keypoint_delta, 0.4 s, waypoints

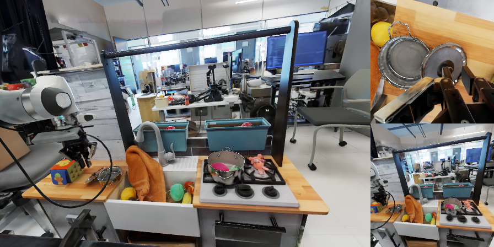R -445 330 512, 3 100 -4, -99 2 -12, 22. Camera 423, -4 35 93, 99 11 0

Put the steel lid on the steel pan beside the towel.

R466533521565481514539503472
